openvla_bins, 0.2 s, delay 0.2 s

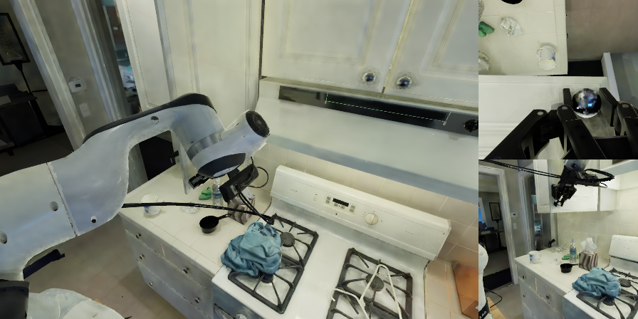R -131 72 740, -50 43 75, -61 44 -66, 30. Camera 956, 0 -84 -54

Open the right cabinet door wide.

128 128 128 128 128 127 0
